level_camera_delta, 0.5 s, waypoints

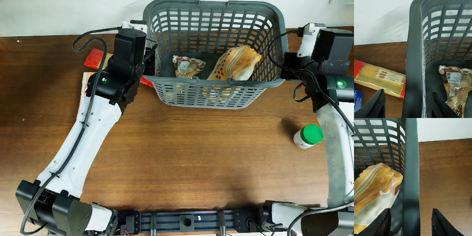R 306 596 399, 3 66 75, 100 2 -5, 42. L -116 595 430, 2 58 81, 100 1 -3, 41. Camera 894, -1 93 36, 100 1 0

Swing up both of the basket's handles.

R501512503497500499499 L503511500497501500499
